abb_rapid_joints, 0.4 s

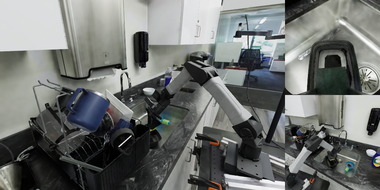R joints -19 139 91 -22 -41 -60, 487 -80 126, 46 53 -71, 75 -66 -1, 62. Camera 97 573 620, 53 -77 -35, -82 -57 -1
MoveAbsJ [-18.9,139.5,91.5,-21.9,-40.8,-60.2], vmax, fine, tool0;
g_MoveTo 62.0;

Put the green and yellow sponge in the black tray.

MoveAbsJ [-19.4,144.2,94.9,-23.0,-42.6,-63.7], vmax, fine, tool0;
g_MoveTo 61.6;
